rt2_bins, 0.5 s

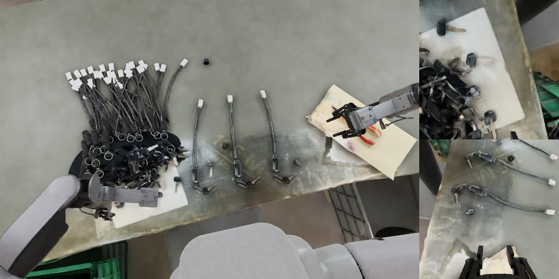R 316 -367 149, 8 55 -83, 98 10 17, 35. L 278 281 66, 1 1 -100, -96 28 -1, 58. Camera 119 39 997, 28 -7 -96, -25 -97 0

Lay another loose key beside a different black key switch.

0 128 128 128 128 128 128 127 128 129 128 128 128 128 43
